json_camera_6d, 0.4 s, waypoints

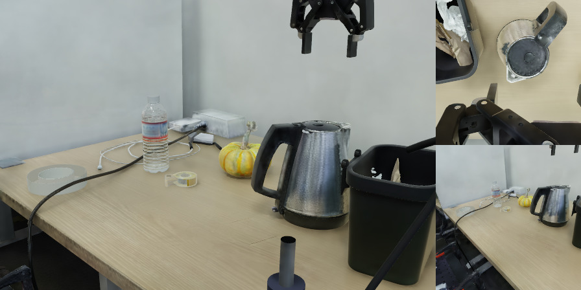R 193 -157 788, 0 96 29, -70 -20 68, 87. Camera 384, 0 -96 -29
{"arm": {"position": [0.193, -0.157, 0.788], "rotation": [-0.712, 0.206, -0.671, -0.702, -0.204, 0.682], "gripper": 0.087}}

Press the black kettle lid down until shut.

{"done": true}
